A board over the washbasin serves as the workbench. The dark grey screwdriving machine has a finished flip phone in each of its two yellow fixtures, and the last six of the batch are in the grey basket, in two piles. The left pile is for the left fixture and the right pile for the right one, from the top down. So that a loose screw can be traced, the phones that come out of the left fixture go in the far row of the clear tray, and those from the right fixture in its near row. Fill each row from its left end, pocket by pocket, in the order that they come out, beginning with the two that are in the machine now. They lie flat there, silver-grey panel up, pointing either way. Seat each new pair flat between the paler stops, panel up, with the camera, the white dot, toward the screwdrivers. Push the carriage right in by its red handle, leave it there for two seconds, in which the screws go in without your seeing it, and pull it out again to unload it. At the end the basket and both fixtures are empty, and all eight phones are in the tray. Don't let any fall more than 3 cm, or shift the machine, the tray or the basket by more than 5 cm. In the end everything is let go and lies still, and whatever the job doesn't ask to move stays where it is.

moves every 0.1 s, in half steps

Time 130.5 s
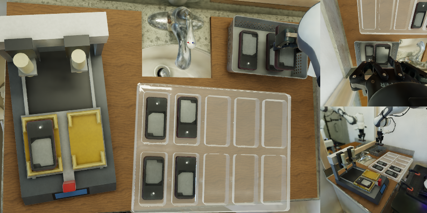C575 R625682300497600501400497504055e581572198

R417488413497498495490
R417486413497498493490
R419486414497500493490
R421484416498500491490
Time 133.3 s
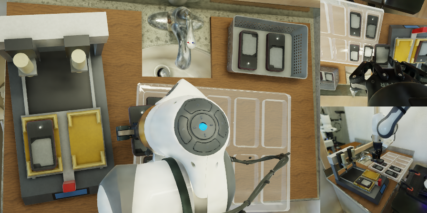C575 R536682250498600498401498489055e553544159

R414492480503502497490
R414492482503500497490
R413494484
R412502488
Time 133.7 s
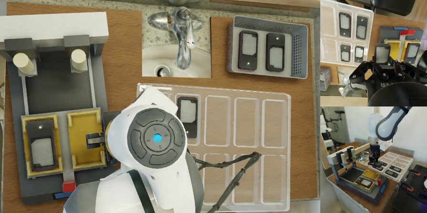C575 R522682246499600498401498487055e551544159

R416510491503500497490
R425514497
R442526503
R459530507
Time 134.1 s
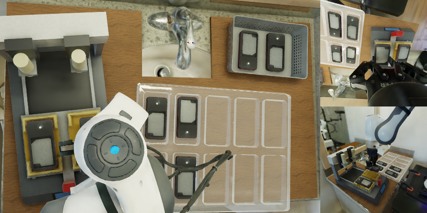C575 R511684244499600499401498486055e549544161

R471532510
R477530511
R483520511
R487516511
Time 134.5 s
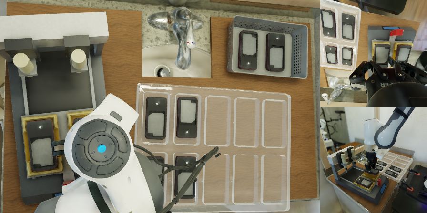C575 R508689244499600498401498486055e548546165

R491514510
R493516511
R494518509
R494518509
